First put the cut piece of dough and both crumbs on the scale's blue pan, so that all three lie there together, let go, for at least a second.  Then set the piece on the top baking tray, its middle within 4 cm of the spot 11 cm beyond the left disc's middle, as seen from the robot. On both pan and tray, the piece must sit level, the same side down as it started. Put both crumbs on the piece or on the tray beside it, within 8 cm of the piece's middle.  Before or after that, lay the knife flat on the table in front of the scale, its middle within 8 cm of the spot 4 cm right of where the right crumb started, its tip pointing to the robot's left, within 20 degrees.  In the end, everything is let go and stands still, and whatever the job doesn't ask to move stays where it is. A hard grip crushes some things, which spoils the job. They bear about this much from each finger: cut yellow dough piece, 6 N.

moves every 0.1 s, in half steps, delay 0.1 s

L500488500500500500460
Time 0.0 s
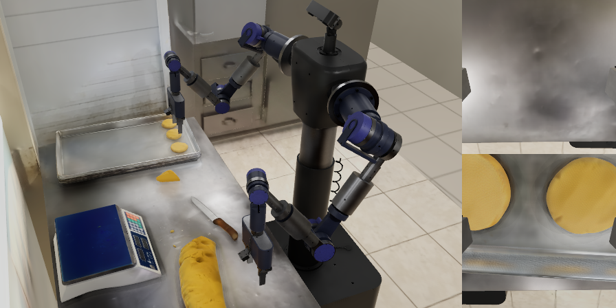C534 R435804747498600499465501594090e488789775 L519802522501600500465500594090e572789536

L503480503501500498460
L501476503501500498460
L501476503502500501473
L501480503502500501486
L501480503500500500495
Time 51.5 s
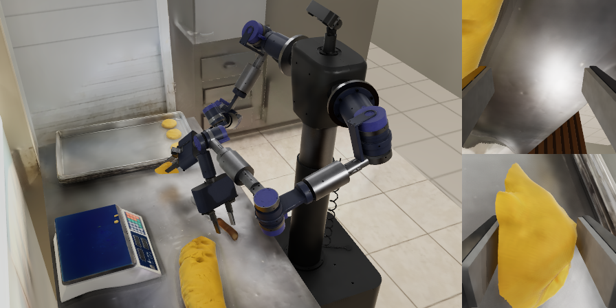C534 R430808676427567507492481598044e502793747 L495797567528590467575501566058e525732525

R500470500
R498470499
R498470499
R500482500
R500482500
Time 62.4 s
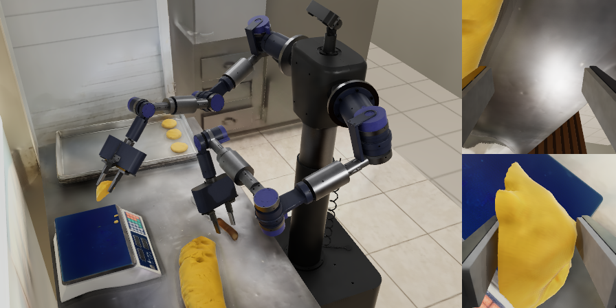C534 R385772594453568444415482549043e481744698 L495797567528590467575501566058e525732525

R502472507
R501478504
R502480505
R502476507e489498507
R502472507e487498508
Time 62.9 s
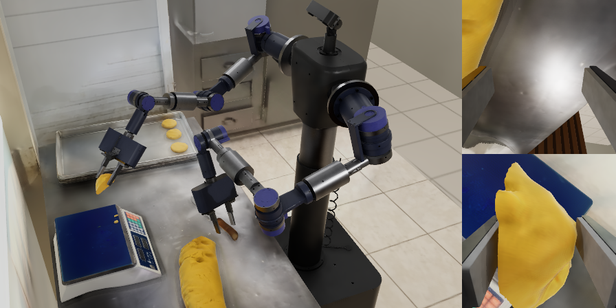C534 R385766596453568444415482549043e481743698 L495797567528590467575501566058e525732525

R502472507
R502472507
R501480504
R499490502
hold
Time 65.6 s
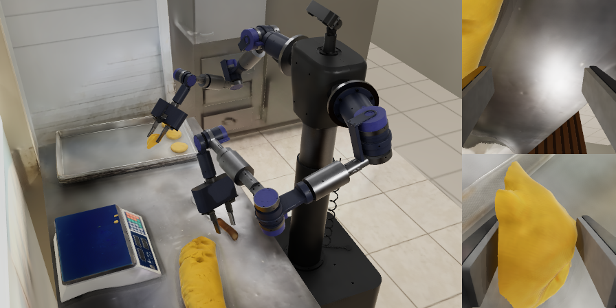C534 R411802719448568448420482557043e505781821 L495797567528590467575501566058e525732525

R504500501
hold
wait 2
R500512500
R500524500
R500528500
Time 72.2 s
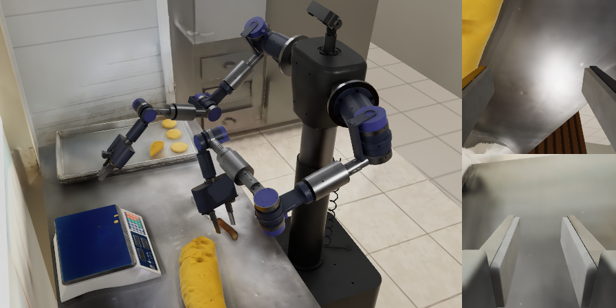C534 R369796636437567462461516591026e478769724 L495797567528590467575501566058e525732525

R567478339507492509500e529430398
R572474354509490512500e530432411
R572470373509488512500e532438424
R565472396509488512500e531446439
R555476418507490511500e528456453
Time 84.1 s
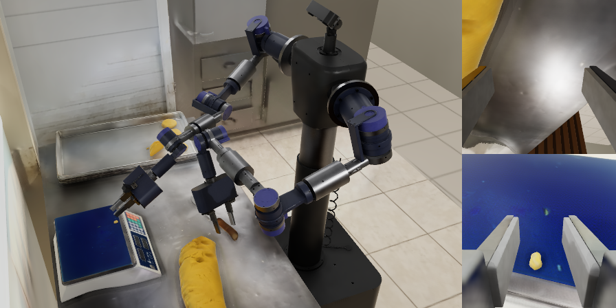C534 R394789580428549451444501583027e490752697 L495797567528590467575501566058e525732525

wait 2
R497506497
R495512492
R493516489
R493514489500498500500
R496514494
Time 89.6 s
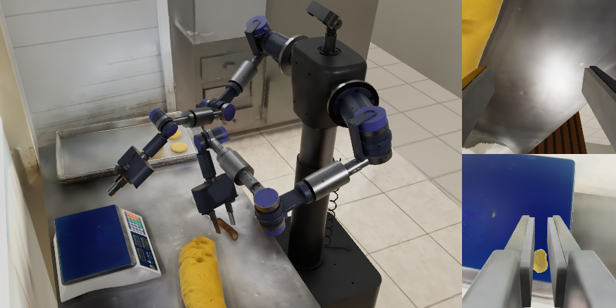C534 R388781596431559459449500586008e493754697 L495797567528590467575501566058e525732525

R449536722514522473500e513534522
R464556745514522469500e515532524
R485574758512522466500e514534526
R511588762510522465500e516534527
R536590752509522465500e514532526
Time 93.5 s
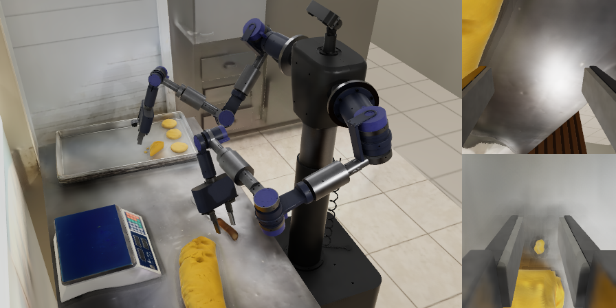C534 R394805720469595494482501598022e493775720 L495797567528590467575501566058e525732525

R500472500
R500472500
R498470499
R498482499e487500512
R500494500e493506514
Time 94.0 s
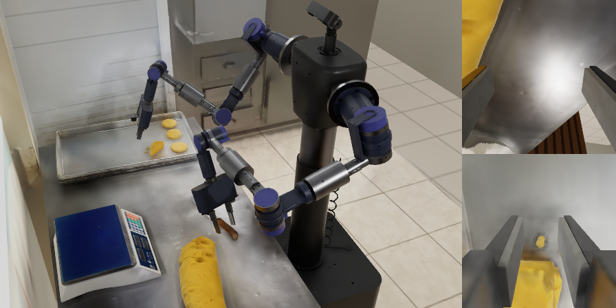C534 R394798719469595494483501598022e490773720 L495797567528590467575501566058e525732525

hold
hold
hold
L490502509e495506513
L467508537501502504500e488522545
L446516572501502509500e481542582
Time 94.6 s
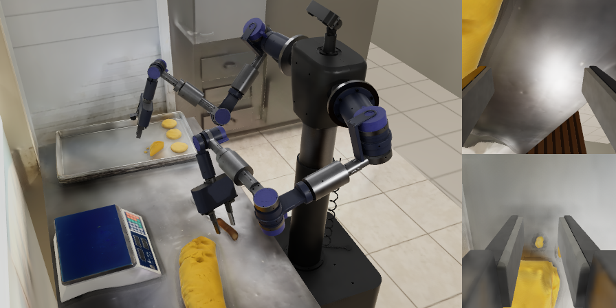C534 R394797719469595494482501598022e489773721 L493797569528590466575501566058e525734528

L440524601503502510500e482556615
L452532619502500505500e490566639
L474538625e502566652
L500542621499500496500e516560650
L520542607499500491500e525550637
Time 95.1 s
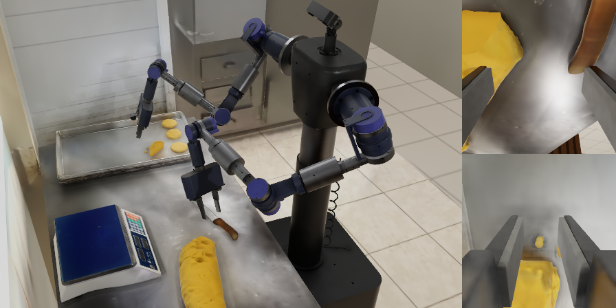C534 R394797719469595494482501598022e489773721 L481804595523592467575504566058e522747558

L531536586500500489500e526536610
L524522551498500493500e518520566
L511508521e508506526
L504502508
L500500500
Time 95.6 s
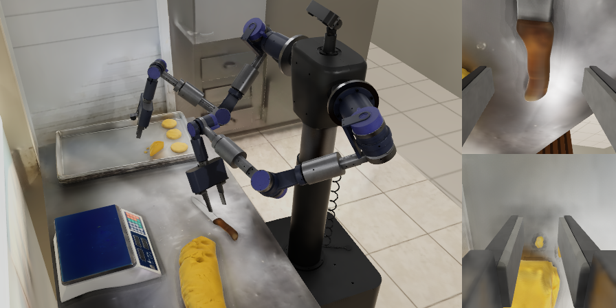C534 R394797719469595494482501598022e489773721 L486810611528590466576501565058e527755579

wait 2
L504510495
L509518488
L508516490
L508516490
L510520489e501504473
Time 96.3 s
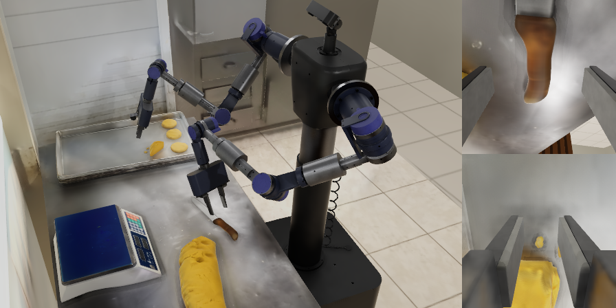C534 R394797719469595494482501598022e489773721 L487813609528590467576500565058e528757577

L508516490e497498473
L507516488
L509520486
L506514489
L508516490
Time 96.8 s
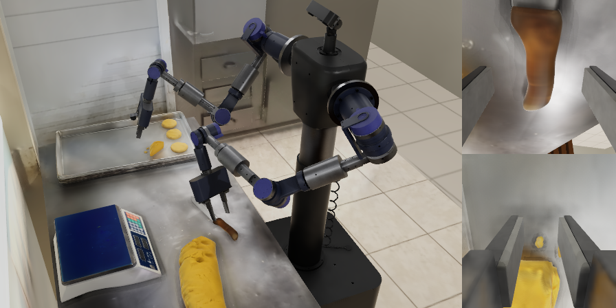C534 R394797719469595494482501598022e489773721 L489817606528590466576501565058e528758572

L509522488
L508518490e501500481
L504516495e497496486
L499518497
L500520500
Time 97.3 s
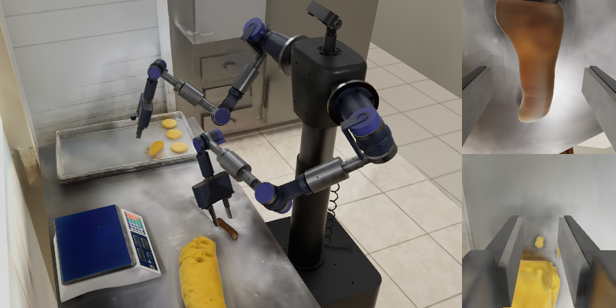C534 R394797719469595494482501598022e489773721 L492823604529590467576500565058e530760569

L500520500
L500512500500500500495
L500504500500500500495
L500500500500500500490
L500500500500500500490
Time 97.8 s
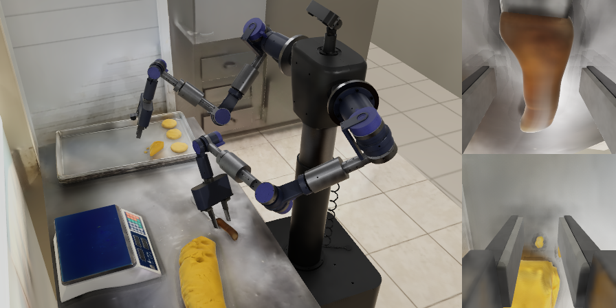C534 R394797719469595494482501598022e489773721 L491825604528590467575501566052e530760569

L500500500500500500490
L500500500500500500490
L501500498500500500490
L500500500500500500490
L500500500500500500490
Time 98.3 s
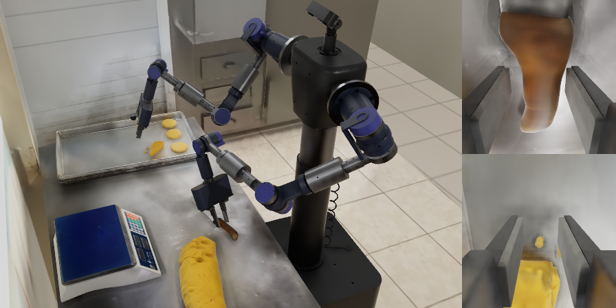C534 R394797719469595494482501598022e489773721 L491825604528590467575501566035e530760569

L500500500500500500490
L500500500500500500495
L500500500500500500495
L500488500500500500495
L500476500500500500505
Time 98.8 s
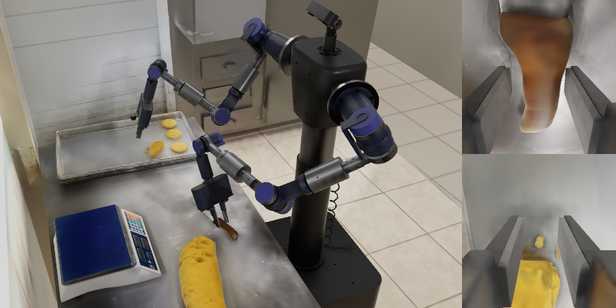C534 R394797719469595494482501598022e489773721 L491825604528590466575501566035e530760569

L500484500
L500484500e489486490
L500476500e488482487
L499470497
L498470499
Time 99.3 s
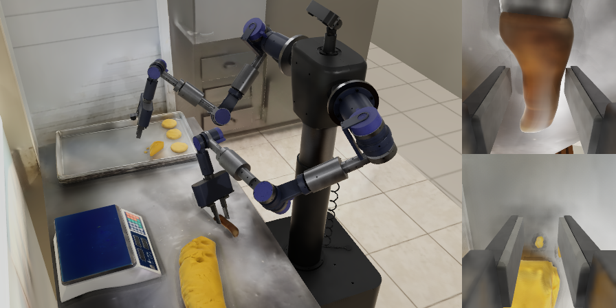C534 R394797719469595494482501598022e489773721 L492820604529590466576501565035e528758568

L498472499
L500472500
L500480500
L500480500
L500474500
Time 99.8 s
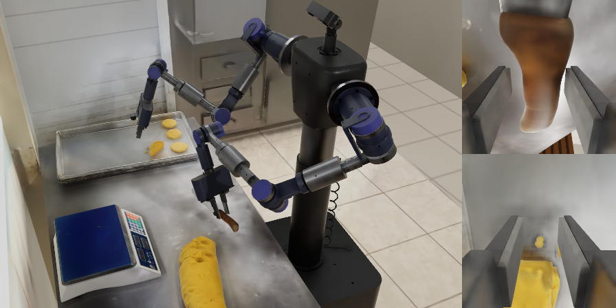C534 R394797719469595494482501598022e489773721 L491815604528590466576501565035e527756567

L500472500e488482491
L500472500e486480491
L498472499
L498470499
L500480500
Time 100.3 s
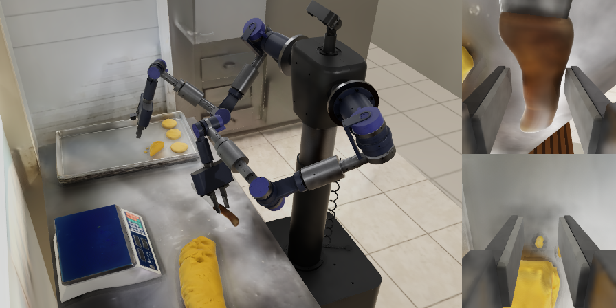C534 R394797719469595494482501598022e489773721 L491807604529590466576501565035e524752566

L500480500
L500474500
L500472500
L500472500
L500472500e489480494
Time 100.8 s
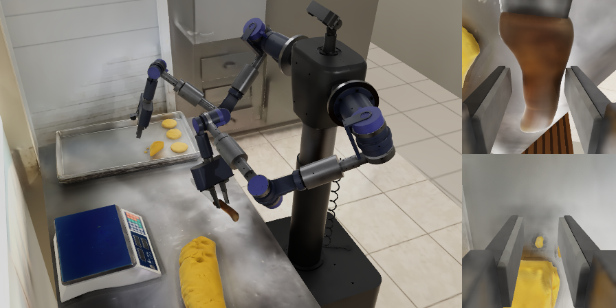C534 R394797719469595494482501598022e489773721 L491801603529590466575501566035e523750566

L500470500e488478491
L499480502
L498492499
hold
hold
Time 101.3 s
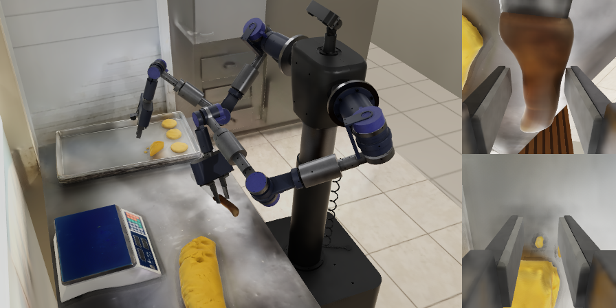C534 R394797719469595494482501598022e489773721 L491796604528590466576501565035e521747565

hold
L499500502500498500500e500500500
L496502505501494503500e500500500
L490506509502486505500e500500500
L486510514504480508500e500500500
L481512518503474510500e499500502
L475514521502466511500e501500504
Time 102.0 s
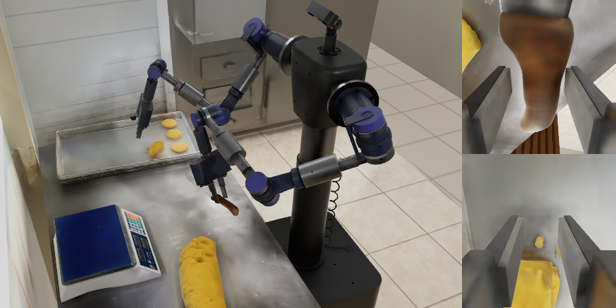C534 R394797719469595494482501598022e489773721 L490797606528591470569502572035e521747565

L471514526504462512500e501500504
L468516529506458513500e501500504
L463516531506452513500e499500502
L457516531506448513500e501500504
L454518532506444513500e501500504
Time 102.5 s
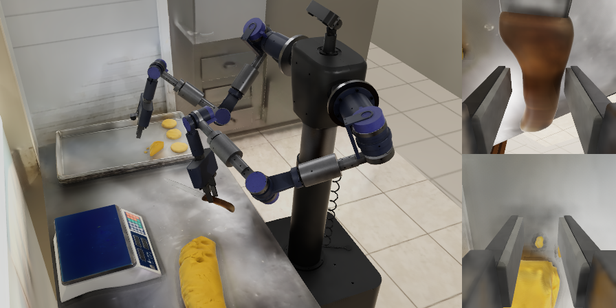C534 R394797719469595494482501598022e489773721 L481801613526595486532505595035e521747566

L452518533506440513500e501502504
L448516532507438511500e501502504
L444516531509436510500e501500504
L440516529510434508500e501500504
L439516527509432505500e500500506
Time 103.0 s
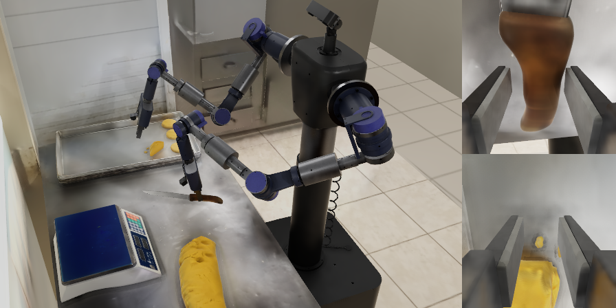C534 R394797719469595494482501598022e489773721 L468805621519598503480501598035e521747567

L440514525509432503500e500500506
L439514522510432502500e500500506
L439514520512434502500e500502506
L440512519513436500500e501502504
L440512514511436498500e500498506
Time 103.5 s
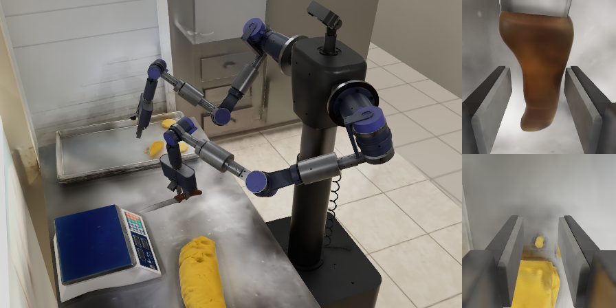C534 R394797719469595494482501598022e489773721 L450809627506597523421491560035e521747569

L443512511512438496500e499498508
L446512508512440496500e500502506
L447512504513444494500e501502504
L452512504513448494500e501500504
L456508503513450494500e501502503
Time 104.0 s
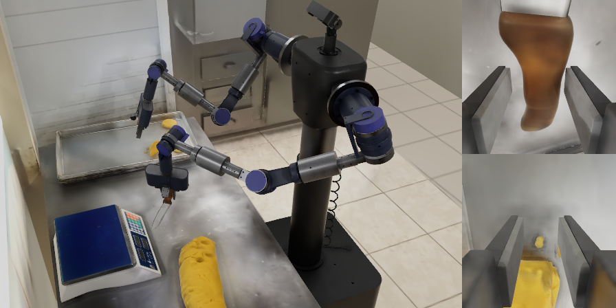C534 R394797719469595494482501598022e489773721 L436813629494594534401491507035e521747570

L461508501512456496500e501504503
L464510500510462495500e501502503
L468510499510466495500e500500506
L475506499508472495500e501502503
L481506499508478496500e499500502
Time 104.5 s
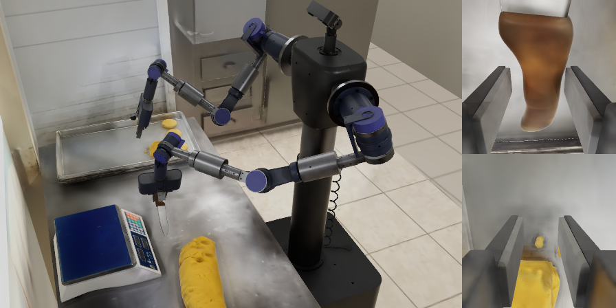C534 R394797719469595494482501598022e489773721 L427815629485591539405497469035e521747571

L487502500505484498500e500502500
L492502499503490499500e500502500
Le500500500
hold
hold
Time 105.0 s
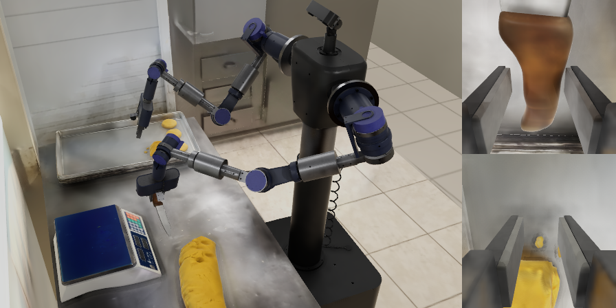C534 R394797719469595494482501598022e489773721 L424815629482590540408499460035e521747572

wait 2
L500512500
L500524500
L500526500
L500526500
L502528501
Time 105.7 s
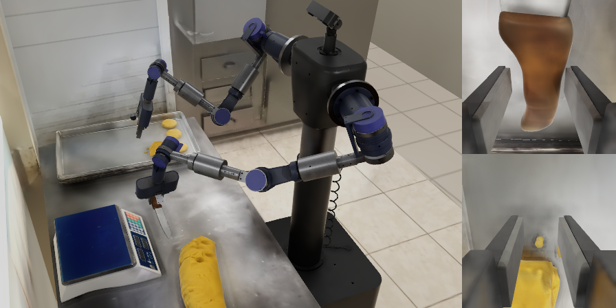C534 R394797719469595494482501598022e489773721 L423819629481590540409499459035e521747572

L502526501
L500522500
L500518500
L500510500500502500516e498494495
L502502501500502500516e496492494
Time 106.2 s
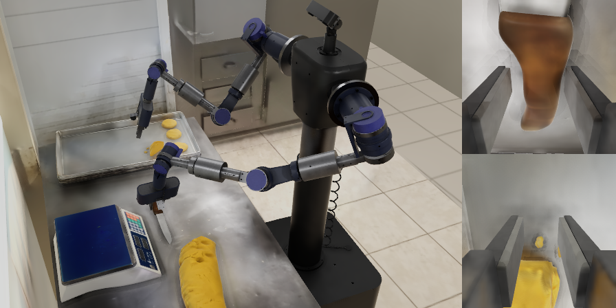C534 R394797719469595494482501598022e489773721 L424825629482590540409499459040e522748574

L501502498500500500506
hold
hold
hold
L500488500
L500476500
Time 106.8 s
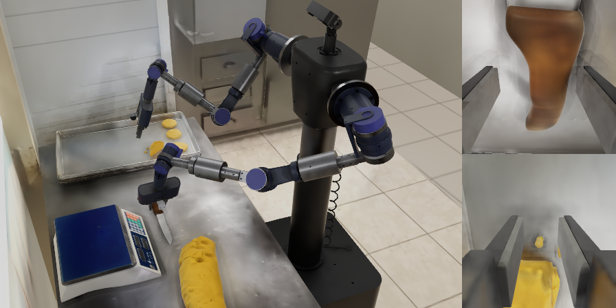C534 R394797719469595494482501598022e489773721 L425825630482590541408500460050e522748573

L500470500
L500484500
L500484500
L500476500
L500472500
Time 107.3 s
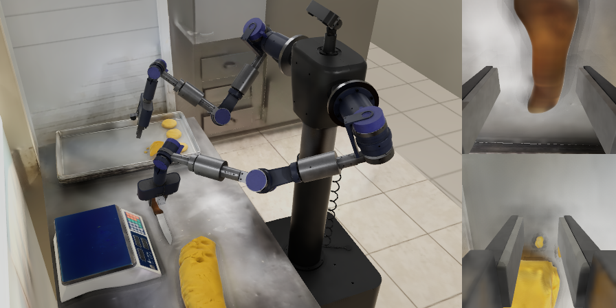C534 R394797719469595494482501598022e489773721 L425820630482590541408500460050e521747571

L498472499e494486483
L498472499e492484482
L499470497
L499472497
L500474500
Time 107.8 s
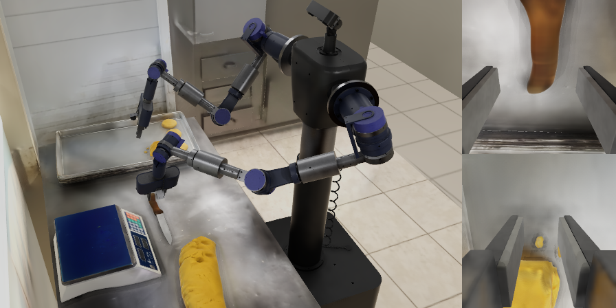C534 R394797719469595494482501598022e489773721 L424812630482590540408499460050e520745568

L500472500
L498470499
L498472499
L500472500
L500470500
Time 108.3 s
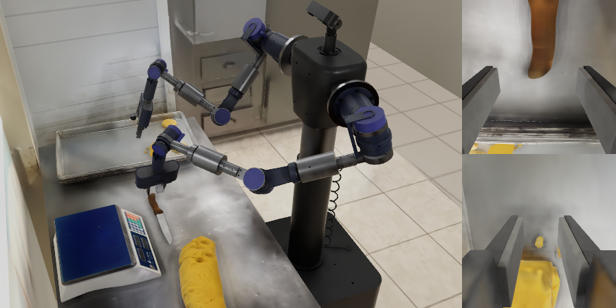C534 R394797719469595494482501598022e489773721 L424805629482590540408499460050e519743566

L500472500
L500486500e495486490
Le496490492
hold
hold
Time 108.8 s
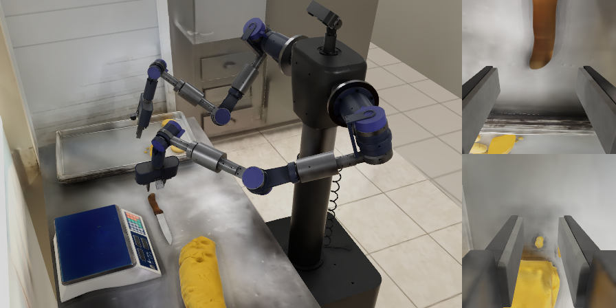C534 R394797719469595494482501598022e489773721 L425801629482590540408500460050e518741565

hold
hold
hold
hold
hold
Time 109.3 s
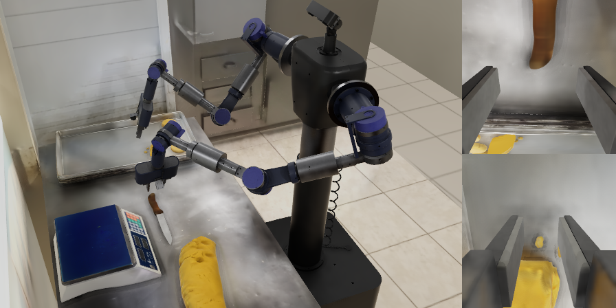C534 R394797719469595494482501598022e489773721 L425801629482590540408500460050e518741565

hold
hold
hold
hold
hold
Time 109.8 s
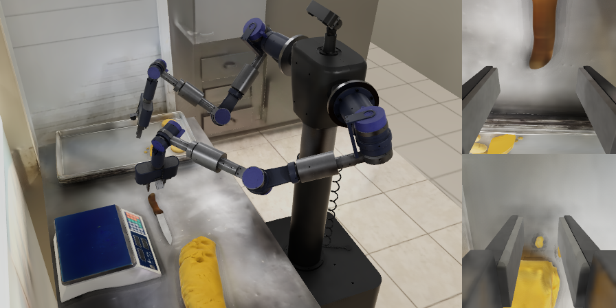C534 R394797719469595494482501598022e489773721 L425801629482590540408500460050e518741565

hold
hold
hold
hold
hold
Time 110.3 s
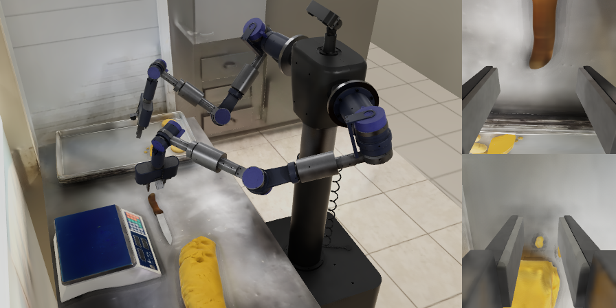C534 R394797719469595494482501598022e489773721 L425801629482590540408500460050e518741565

done
